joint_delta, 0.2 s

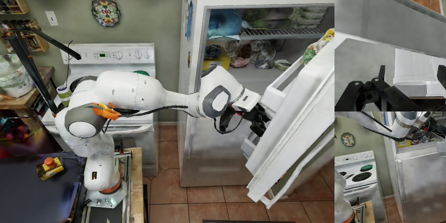R joints 1 -7 -1 -114 -44 151 55, 690 -34 369, 72 -35 -60, 43 90 -1, 76. Camera 242 -431 925, 8 69 -72, 99 -12 0

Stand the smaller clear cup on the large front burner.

R494529500527474516529499
